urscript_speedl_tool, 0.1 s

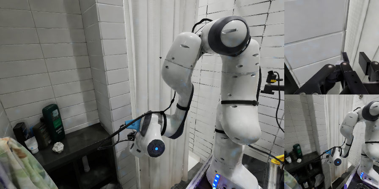R -57 494 707, -27 39 88, 95 0 30, 26. Camera 639, -2 34 94, 100 4 0

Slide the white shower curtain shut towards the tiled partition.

speedl(in_tool([-0.023, 0.000, -0.090, 0.00, 0.00, 0.00]), a=5)
rq_move(180)
